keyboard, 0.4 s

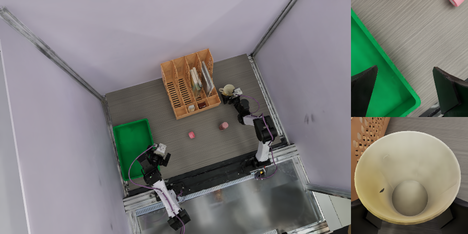R 379 1499 489, -44 23 87, 89 1 45, 71. L -88 1355 59, 30 65 70, 92 -1 -39, 89. Camera 1534, 0 98 20, 100 0 0

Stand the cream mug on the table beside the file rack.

R> a1 r1 z18 L> x1
